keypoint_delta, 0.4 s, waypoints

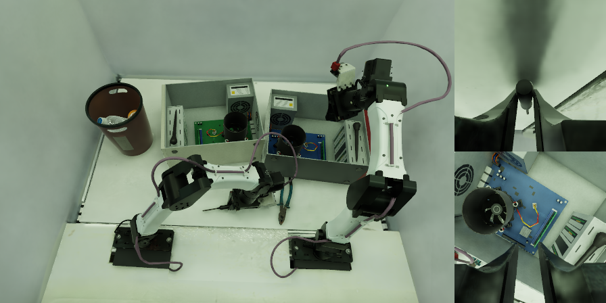R 344 710 531, -28 80 53, 91 5 41, 24. L 21 970 306, -19 98 -2, 16 2 -99, 17. Camera 990, 0 88 48, 100 0 0

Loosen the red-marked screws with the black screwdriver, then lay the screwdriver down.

R500500500496500498504500502 L496502501495500514500500480
